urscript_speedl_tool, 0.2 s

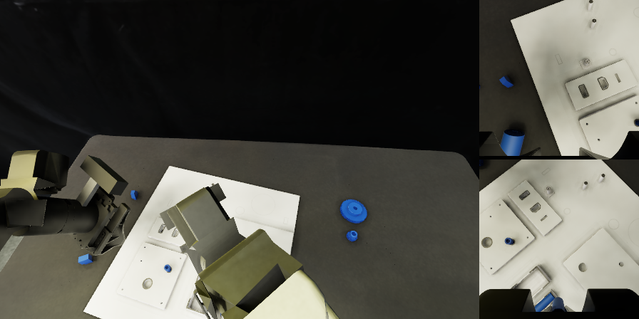R -40 465 110, -25 89 38, 84 1 54, 14. L -285 495 197, 29 87 39, 78 1 -62, 46. Camera 569, -2 78 63, 100 3 0

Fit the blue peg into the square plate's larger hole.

speedl(in_tool([0.078, -0.121, 0.037, 0.15, -0.04, -0.30]), a=5) # right
rq_move(255) # right
speedl(in_tool([-0.028, -0.140, -0.016, -0.14, 0.05, 0.22]), a=5) # left
rq_move(97) # left
